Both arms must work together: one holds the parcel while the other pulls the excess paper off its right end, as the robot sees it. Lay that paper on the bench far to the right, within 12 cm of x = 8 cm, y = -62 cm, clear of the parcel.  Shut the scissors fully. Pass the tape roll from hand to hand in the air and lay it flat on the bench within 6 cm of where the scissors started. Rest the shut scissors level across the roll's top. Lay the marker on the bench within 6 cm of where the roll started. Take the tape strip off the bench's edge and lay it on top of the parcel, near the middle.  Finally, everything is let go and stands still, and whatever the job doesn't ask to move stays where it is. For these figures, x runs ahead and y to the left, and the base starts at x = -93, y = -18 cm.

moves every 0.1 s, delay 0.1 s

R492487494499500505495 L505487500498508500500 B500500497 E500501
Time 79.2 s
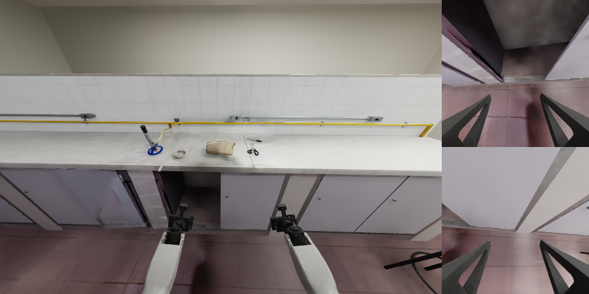C530 R593691361512562578598482499089e581661210 L446692364492562578599516497090e450661213 E500529

R487475489498500509495 L510473499497515500500
R480466487499499512492 L506462501498518502500
R481469485498499512492 L501459503498517502500
R482471484498499511492 L502461502497518502500
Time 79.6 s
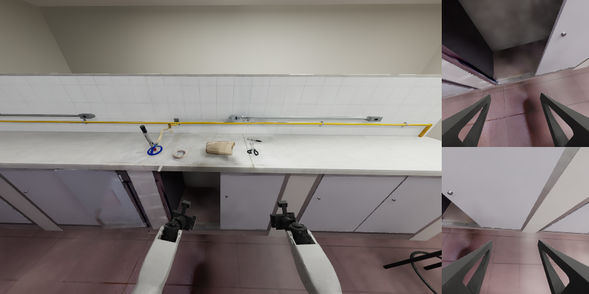C529 R585678358502564577600496501078e580661209 L451682362511567574595513473090e437658215 E500529

R482470485498499511492 L504462502497518502500
R481469485498499512492 L507463501497519502500
R486469484497499509492e581486498 L505462502498518502500
R489466482496499510492e579484501 L504461503498518502500
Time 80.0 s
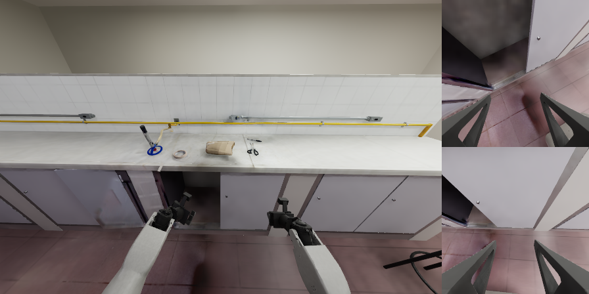C529 R575668353491564576599512502066e587660207 L456669362530570564585511448090e417650223 E500529

R484460480496498512494e566484502 L506461503497518501500
R478456479497497513500e552486503 L506461503497518501500
R476456479497497513500e537489504 L505461503498517502500
R478457481498498513500e524492504 L505462503498517502500
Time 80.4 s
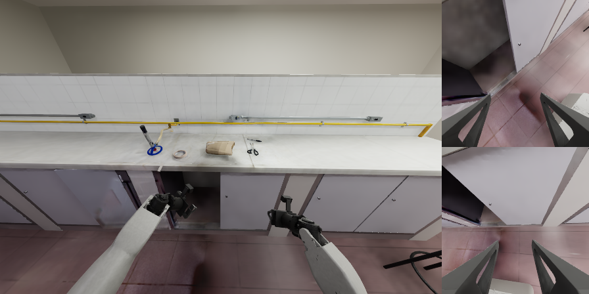C529 R569656346479566572596527502060e602656207 L461655361546574549568507427090e402639235 E500529

R481460485499499512500 L506461504498518501500
R482464488499499510500 L505461505498518501500e471461534
R480466489499499511500e501500508 L504461505498517501500e476461534
R480465490499498511500e503499510 L505459503498519501500e481462535
